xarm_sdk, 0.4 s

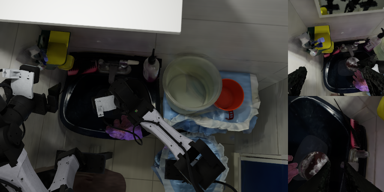R 271 129 230, 29 64 -71, 83 19 52, 23. L 238 271 492, 75 -11 -65, -14 -99 0, 94. Camera 87 -32 1139, 21 2 -98, 8 -100 0
right.set_servo_cartesian([270.7, 129.0, 229.8, 143.9, -28.8, 122.3])
right.set_gripper_position(212)
left.set_servo_cartesian([238.0, 270.7, 491.8, 179.7, -49.2, -8.1])
left.set_gripper_position(850)

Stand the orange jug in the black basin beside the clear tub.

right.set_servo_cartesian([257.2, 49.3, 242.0, 152.8, -29.7, 102.2])
right.set_gripper_position(215)
left.set_servo_cartesian([237.9, 270.6, 491.9, 179.7, -49.2, -8.1])
